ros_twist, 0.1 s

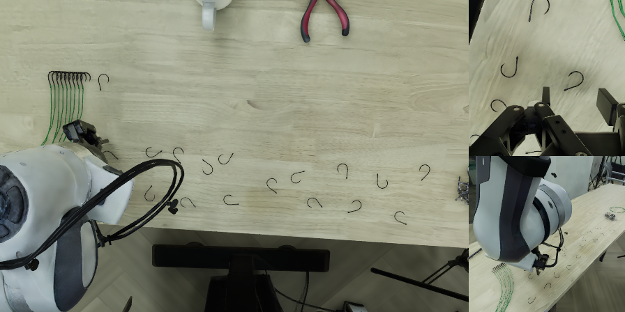R 529 215 35, -3 0 -100, 92 39 -3, 54. Camera 645 -10 751, -15 2 -99, 1 -100 -2

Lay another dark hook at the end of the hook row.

twist: {linear: {x: -0.126, y: -0.014, z: -0.006}, angular: {x: 0.04, y: 0.00, z: 0.75}}
gripper: {position: 0.054}
